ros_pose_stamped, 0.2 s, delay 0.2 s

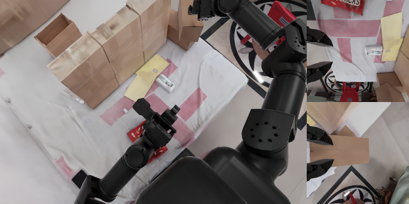R 528 -638 328, 42 -38 -82, -68 -73 0, 34. L 252 -214 285, 12 -56 -82, 0 -82 57, 37. Camera 170 -21 1101, 20 -19 -96, -68 -73 0
right_pose: {position: {x: 0.5277, y: -0.6382, z: 0.3281}, orientation: {x: 0.888, y: -0.350, z: 0.277, w: 0.107}}
right_gripper: {position: 0.0340}
left_pose: {position: {x: 0.2520, y: -0.2140, z: 0.2854}, orientation: {x: 0.953, y: 0.017, z: 0.060, w: 0.295}}
left_gripper: {position: 0.0375}

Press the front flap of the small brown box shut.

right_pose: {position: {x: 0.4739, y: -0.5867, z: 0.3559}, orientation: {x: 0.890, y: -0.344, z: 0.279, w: 0.107}}
right_gripper: {position: 0.0566}
left_pose: {position: {x: 0.2522, y: -0.2138, z: 0.2856}, orientation: {x: 0.953, y: 0.017, z: 0.060, w: 0.296}}
left_gripper: {position: 0.0379}
